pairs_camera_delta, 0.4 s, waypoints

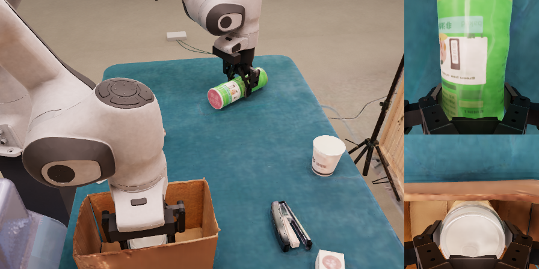R -97 197 667, 0 76 65, -98 11 -14, 67. L 119 -148 1178, 0 77 63, -65 -48 59, 64. Camera 660, -1 -77 -63

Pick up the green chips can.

R: position x=+0 y=+4 z=-4 rotation rx=-1.0 ry=-0.3 rz=-1.0 grip=-40 | L: position x=+1 y=+1 z=+2 rotation rx=-0.2 ry=+0.4 rz=+0.3 grip=-40
